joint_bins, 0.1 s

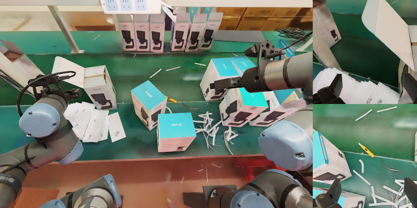R joints -67 -56 -124 -53 97 14, 400 -261 362, 50 34 -80, 25 -94 -24, 87. L joints -65 -67 -146 -1 92 6, 449 388 272, 74 37 -57, 37 -92 -12, 88. Camera 73 2 755, 54 -4 -84, -4 -100 2

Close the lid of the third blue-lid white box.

128 128 128 128 128 128 255 137 126 129 128 120 134 255
